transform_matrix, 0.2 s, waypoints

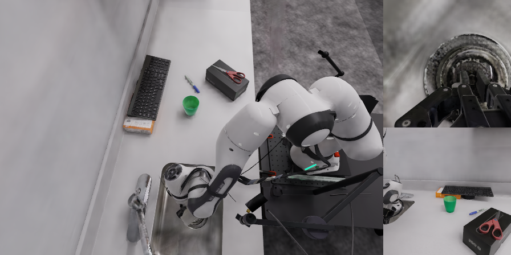R 518 295 2, -25 32 -91, 78 62 0, 13. Camera 529 369 1030, 3 -45 -89, -100 -7 0
matrix: -0.569 0.783 -0.252 0.518 0.715 0.622 0.318 0.295 0.406 0.000 -0.914 0.002; gripper: 0.013

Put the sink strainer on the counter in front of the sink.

matrix: -0.566 0.783 -0.258 0.514 0.717 0.622 0.316 0.278 0.408 -0.006 -0.913 0.072; gripper: 0.000
